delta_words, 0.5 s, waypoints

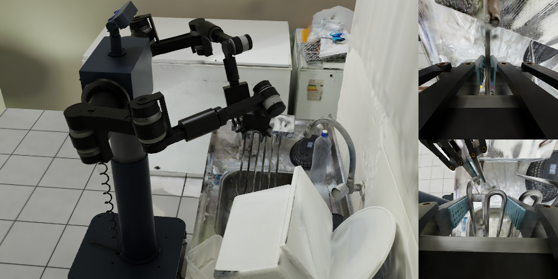R 161 1000 1476, 0 86 50, 99 8 -13, 59. L 142 1049 1562, 22 94 -25, 97 -19 16, 9. Camera 1166, 0 56 83, 100 0 0

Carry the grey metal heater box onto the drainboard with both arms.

R left 2 up 10 away 15 tipnear 1 tipleft 1 close 42 L left 3 up 7 away 13 tipnear 1 close 9
